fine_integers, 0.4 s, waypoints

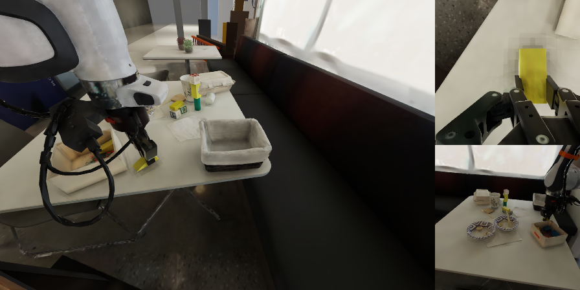R 385 -238 31, -2 1 -100, 46 89 0, 29. Camera 191 -487 329, 70 18 -69, 27 -96 3
38464,-23836,3054,-7335,-30322,-56,2939

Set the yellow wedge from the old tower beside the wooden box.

38600,-24310,1716,-7042,-30579,-58,23
